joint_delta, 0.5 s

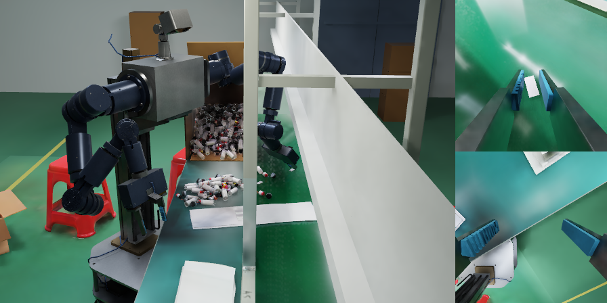R joints 120 -67 61 132 35 -128 -131, 304 -427 106, 28 1 -96, 1 -100 -1, 91. L joints -26 110 -117 105 -106 -62 8, 346 461 19, 19 66 -72, 96 -29 -1, 21. Camera 1254 -1414 842, -53 78 -34, 83 56 0

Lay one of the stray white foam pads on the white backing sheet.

R502502503499503500497500 L510493491491505486498499
